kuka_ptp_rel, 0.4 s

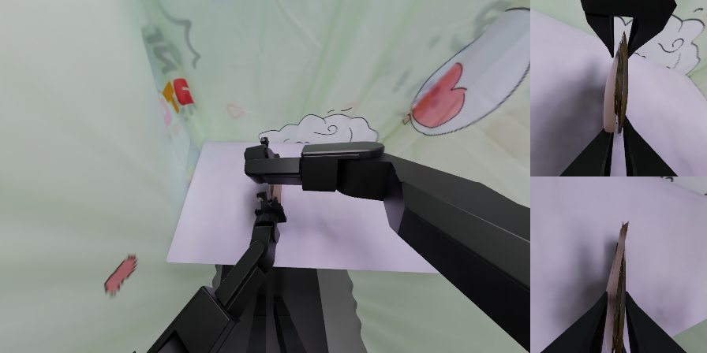R joints -53 -1 98 -70 -46 -81 83, 544 -3 107, 23 -32 -92, -3 -95 32, 24. L joints -13 1 -38 93 22 30 -7, 432 -10 72, 86 -22 -46, -3 -92 38, 12. Torso joints 27. Base. Camera 218 27 629, 50 0 -87, 0 -100 0

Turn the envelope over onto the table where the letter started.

R: PTP_REL {A1 -5.90, A2 -6.05, A3 15.82, A4 7.35, A5 -10.09, A6 -2.15, A7 0.68}
R: GRIP(18.9)
L: PTP_REL {A1 -0.14, A2 1.31, A3 2.92, A4 -1.30, A5 11.61, A6 -6.71, A7 5.97}
L: GRIP(24.9)
